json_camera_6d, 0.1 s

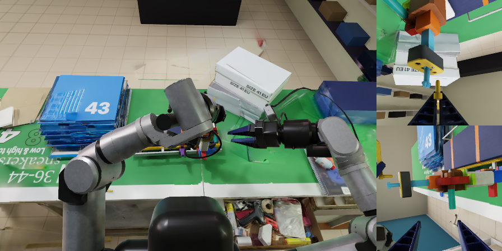R 150 37 742, -89 -1 46, 38 54 75, 47. L 73 -59 733, 23 -6 97, -91 -37 20, 5. Camera 922, 4 -59 -81
{"right": {"position": [0.150, 0.037, 0.742], "rotation": [0.263, -0.839, 0.477, 0.382, 0.544, 0.747], "gripper": 0.047}, "left": {"position": [0.073, -0.059, 0.733], "rotation": [-0.346, 0.928, 0.136, -0.909, -0.368, 0.196], "gripper": 0.005}}

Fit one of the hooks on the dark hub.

{"right": {"position": [0.150, 0.037, 0.742], "rotation": [0.262, -0.839, 0.477, 0.382, 0.544, 0.747], "gripper": 0.046}, "left": {"position": [0.077, -0.058, 0.737], "rotation": [-0.340, 0.930, 0.139, -0.911, -0.362, 0.199], "gripper": 0.000}}
